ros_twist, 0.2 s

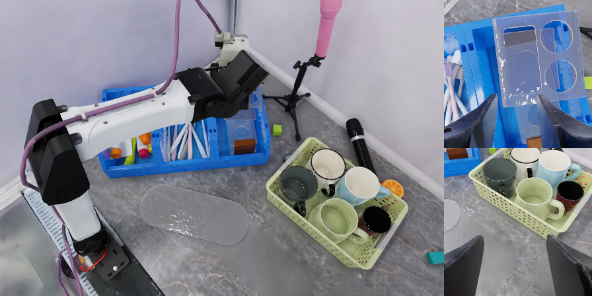R 278 -174 255, 74 65 -15, 66 -75 1, 62. L 473 307 197, 62 52 -59, 66 -75 3, 36. Camera 145 -3 767, 32 33 -89, 73 -69 0

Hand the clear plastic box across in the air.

right_twist: {linear: {x: 0.009, y: 0.058, z: -0.025}, angular: {x: -0.09, y: 0.10, z: 0.34}}
right_gripper: {position: 0.056}
left_twist: {linear: {x: 0.017, y: 0.006, z: -0.029}, angular: {x: 0.00, y: 0.09, z: 0.05}}
left_gripper: {position: 0.036}
